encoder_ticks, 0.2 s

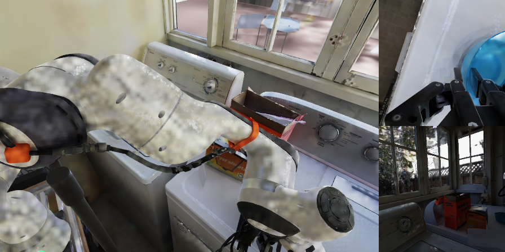R joints -28 36 -12 -95 27 122 0, 548 -363 39, 9 28 -96, 81 54 23, 14. Camera 235 -459 685, 41 62 -67, 83 -56 0
1725,2462,1911,971,2360,3438,2045,14

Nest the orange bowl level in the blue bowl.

1726,2452,1909,964,2360,3440,2048,40
